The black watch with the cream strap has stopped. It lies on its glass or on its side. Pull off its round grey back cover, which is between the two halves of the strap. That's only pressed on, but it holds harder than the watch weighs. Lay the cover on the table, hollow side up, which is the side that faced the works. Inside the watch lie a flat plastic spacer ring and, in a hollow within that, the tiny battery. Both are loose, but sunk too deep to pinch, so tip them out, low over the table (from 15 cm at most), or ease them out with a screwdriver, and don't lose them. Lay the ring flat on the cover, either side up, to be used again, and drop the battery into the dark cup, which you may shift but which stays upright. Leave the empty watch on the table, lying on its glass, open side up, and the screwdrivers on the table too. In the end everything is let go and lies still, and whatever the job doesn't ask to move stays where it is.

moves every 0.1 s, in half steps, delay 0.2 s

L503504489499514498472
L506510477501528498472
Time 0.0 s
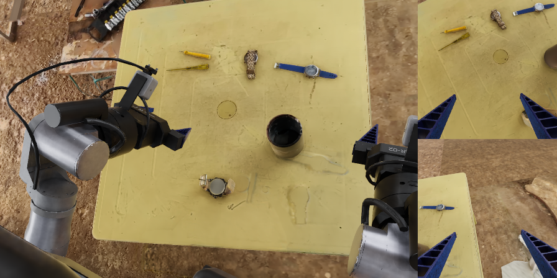C566 R543671302523555580596499472104e502640188 L428679322528584546585501447103e379640238

L500516465503544497484e409470502
L505520453501556496500e394460509
L501526448501560498500
L504524451501560496500
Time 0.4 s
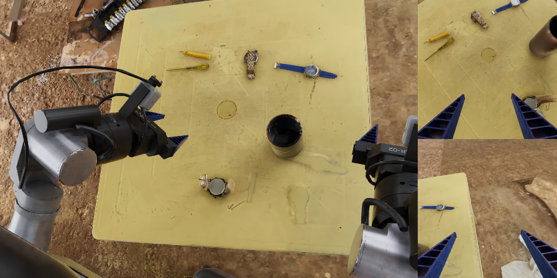C566 R543671302523555580596499472104e502640188 L430681316542582539569499427076e369637238

L502526449501560496500
L502524451501558496500
L504526449501558496500
L505522453500560494500
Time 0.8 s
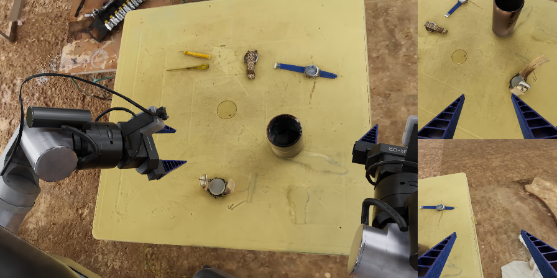C566 R543671302523555580596499472104e502640188 L432685305558580517529499404076e355629242

L513532452500558494500
L521542452501554496500
L539558461499532498500e495478573
L546570478501512502500e518500553
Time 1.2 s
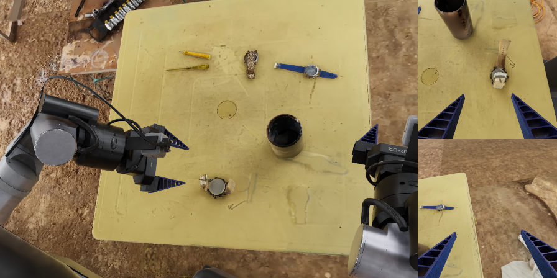C566 R543671302523555580596499472104e502640188 L435690295564577491486500401076e351626251

L542560479
L533544486
L517524495e511504517
L506508498e501494516
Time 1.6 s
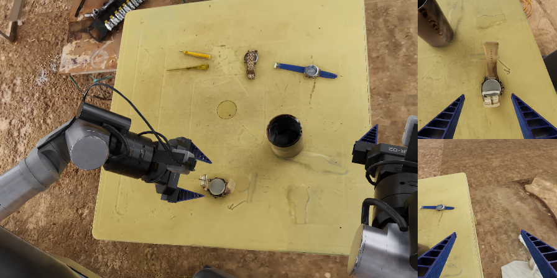C566 R543671302523555580596499472104e502640188 L443702291563577485477501403076e353625260

hold
hold
hold
hold
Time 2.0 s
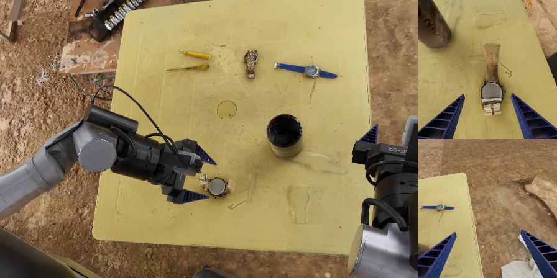C566 R543671302523555580596499472104e502640188 L445704290563577485476501403076e354625262

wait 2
L500508492
L500516485500502500500
L499530484e496488522
L499536490e495478545
L494538495
L497534497
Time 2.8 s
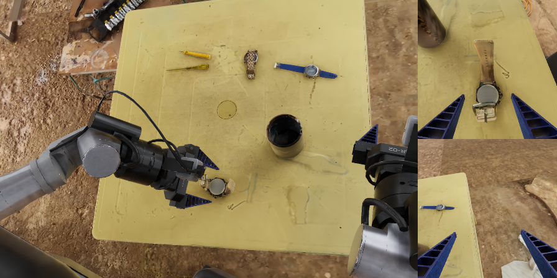C566 R543671302523555580596499472104e502640188 L445708288563576485476501403076e354624264

L496522501e505478546
L494512502e503480539
L496506501
hold
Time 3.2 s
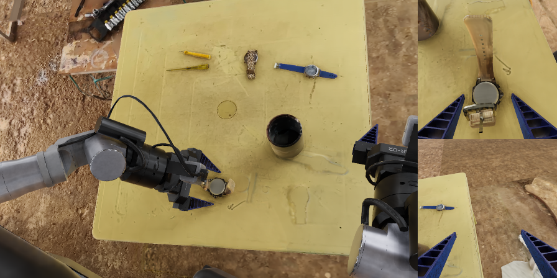C566 R543671302523555580596499472104e502640188 L445713288563576485476500403076e354621272

hold
hold
hold
L500500500500502500460
L500500500500502500460
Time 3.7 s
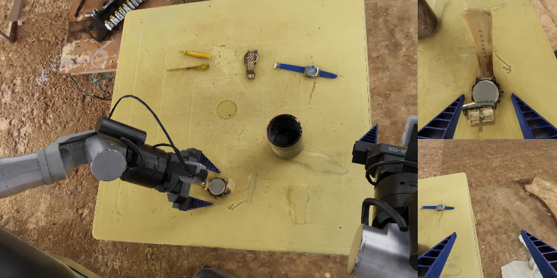C566 R543671302523555580596499472104e502640188 L444714288562577485476500403076e354620274

L500500500500500500460
L500500500500500500460
L499500498500500500460
L499500498500500500460
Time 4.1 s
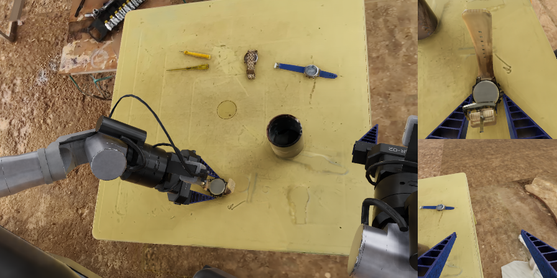C566 R543671302523555580596499472104e502640188 L444714288562577484475500403049e354619274

hold
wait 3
R486502494496504514460 L500484500
R473504487492508528460 L500466500
R457500482490512543460e526498509 L526440505513506494490
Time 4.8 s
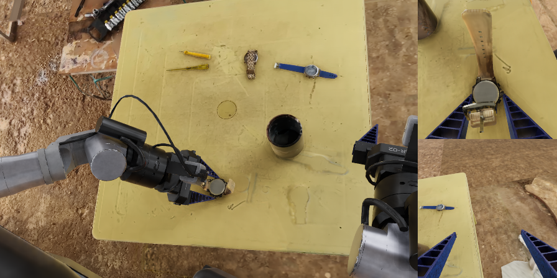C566 R542672302523556580596501472097e502640188 L444713288562577484475500403049e354619274

R447500476487516554470e538496509 L550422508526512490490e487474519
R444502473483514555482 L588414507544520481490e500496506
R444500475484514557494 L609416507558526477490
R446502474484516557500e525496513 L598430500546522478490
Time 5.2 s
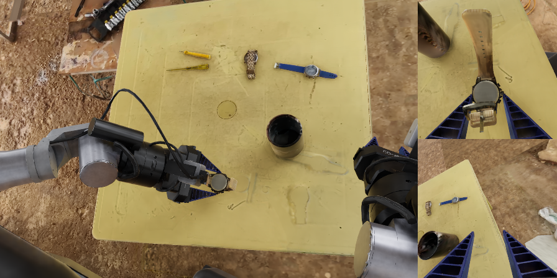C566 R532673297509569572587529461044e506640190 L450702289564576492470515406049e352616275

R446504474484518557500e532494503 L575446505535516483490
R447506470483516555500 L537474506519508492490
R446506472484516557500 L515488500
R444506473482516560500e513496494 L501498504
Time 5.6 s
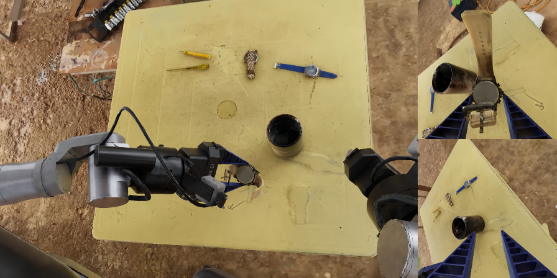C566 R519674292485576564563557447041e510639193 L467690290573568504461546420049e355621272

R444506473482516558500e518496484 L501498504
R447510468481516556500 L501498504e501494510
R445508468482516558500 L501498504e502494512
R443508471482518560500e495498476
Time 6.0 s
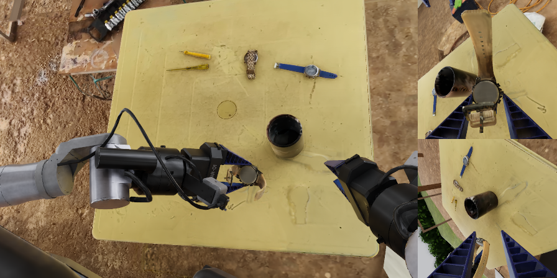C566 R507674286460571558528569434041e511639192 L468690290574568504461547421049e355621272

R443506471482518560500e499496467
R444512467480516558500
R443510469482516558500
R435514484484514553500e479500479
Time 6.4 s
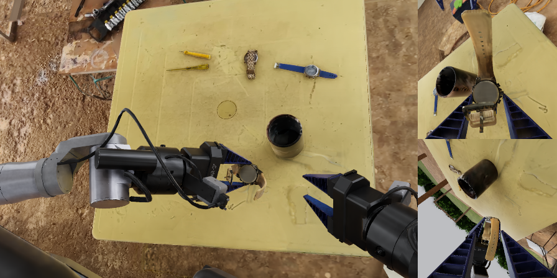C566 R495675280439556556490565424041e508639188 L468689290574568504461547421049e355620273

R427522499485514546500e483500484
R425532520491506526500
R428534540497502509500
R442526544e501504523
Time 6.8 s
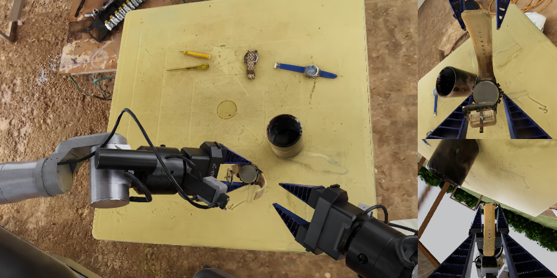C566 R482678279428539558463548421041e504639186 L468689290574567504461547421049e355620273

R452522535e515500514
R466518520
R473510514
R488506510
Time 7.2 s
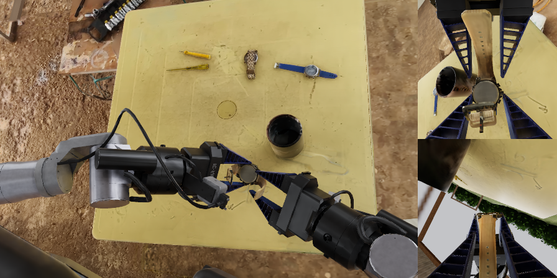C566 R471683287428537558461547421041e502640189 L468689290574567504461547421049e355620274

R495502504e516498499
Re518498497
hold
hold
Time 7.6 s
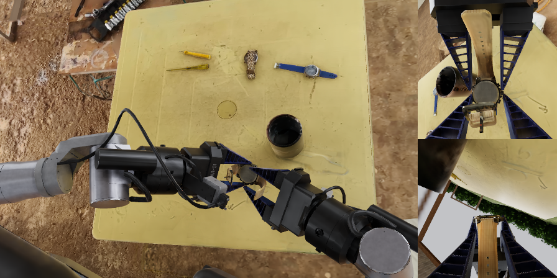C566 R468684288427537558461547421041e503640190 L468689290574567504461547421049e355620274

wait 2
R499502502
R498504507
R497506509e528496502
R495506512e534496502
R499512502
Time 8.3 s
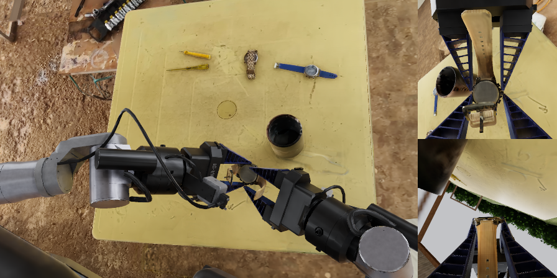C566 R468684289427537558461547421041e504640191 L468689290574567504461547421049e355620274

R499508502
R502508501
R501506502e527494500
Re527494498
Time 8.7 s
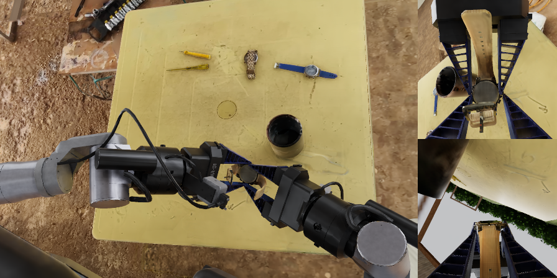C566 R468686290427537558461547421041e508640191 L468689290574567504461547421049e355620274

R501504498
hold
hold
hold
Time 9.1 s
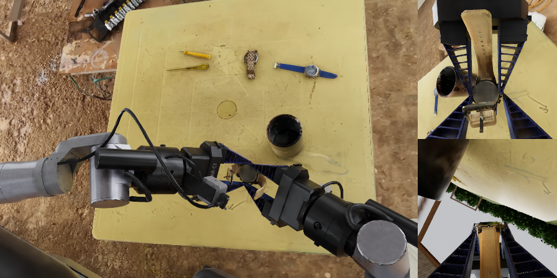C566 R468686291427537558461547421041e511639191 L468689290574567504461547421049e355620274

hold
R500502500500500500488
R500502500500500500488
R500502500500500500491
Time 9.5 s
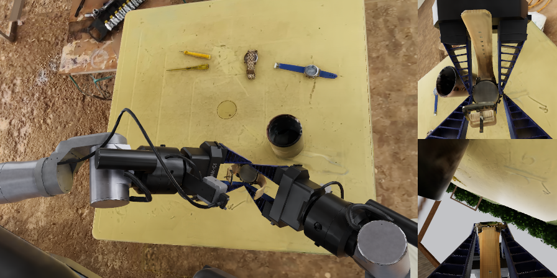C566 R468686291427537558461547421040e511639191 L468689290574568504461547421049e355620274

R502500499500500500493
R502500499500500500493
R502500499500500500493
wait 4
R500498500
R499496498
R499494496
R497490497e517494489
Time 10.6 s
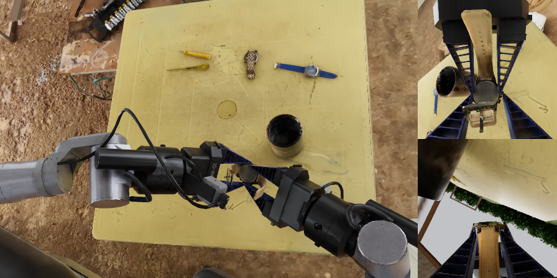C566 R468686290427537557461547421037e512639191 L468689290574567504461547421049e355620274

R497480490e521492481
R495472485 L499502502
R498456473 L495506504
R504444463
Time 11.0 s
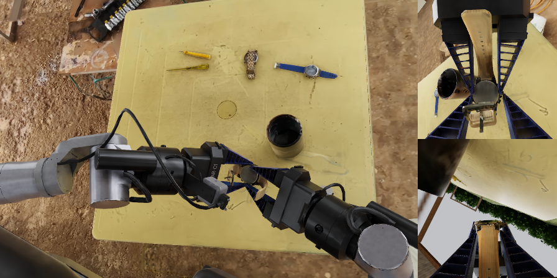C566 R468684289428538558461547421037e514638188 L468689290574567504461547421049e355620274

R501428456 L502496501
R498418451
R517424445
R539436440
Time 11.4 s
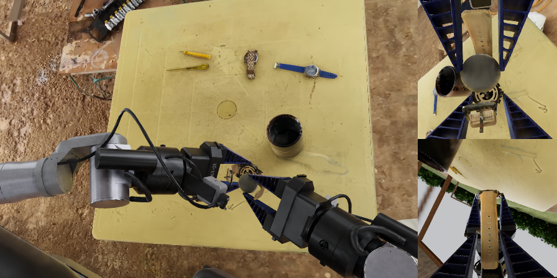C566 R470672282428538558461546421037e517635179 L468690290573568504461547421049e355620274

R550464452
R547484463
R528496481
R507500494
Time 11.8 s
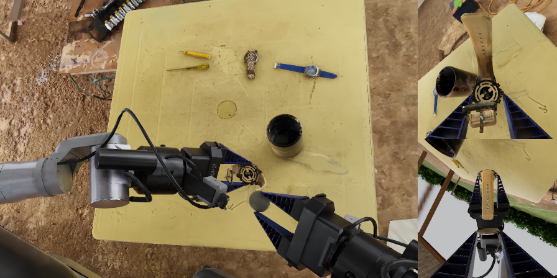C566 R478662272427537558461547421037e521629169 L468689290574568504461547421049e355620274

R495498497
R495498497
R496498499
R496498499
R496498499
R496498499
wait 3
